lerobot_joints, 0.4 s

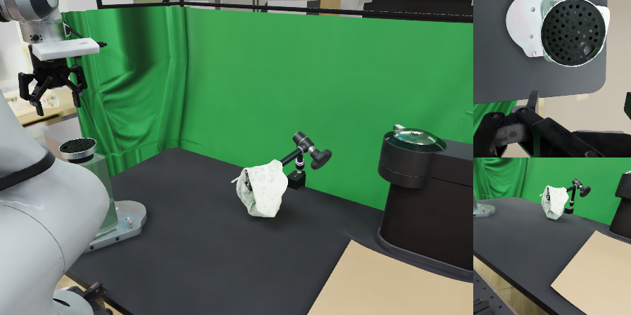R joints -63 -14 116 -107 15 113 -40, 307 506 346, -1 1 -100, -100 4 1, 83. Camera -87 -360 635, 71 55 -44, 62 -79 0
{"j1.pos": -62.9, "j2.pos": -13.9, "j3.pos": 116.3, "j4.pos": -106.6, "j5.pos": 15.3, "j6.pos": 112.7, "j7.pos": -39.9, "grip.pos": 100}

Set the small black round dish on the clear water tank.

{"j1.pos": -63.0, "j2.pos": -15.0, "j3.pos": 116.1, "j4.pos": -105.9, "j5.pos": 15.4, "j6.pos": 112.3, "j7.pos": -39.8, "grip.pos": 100}
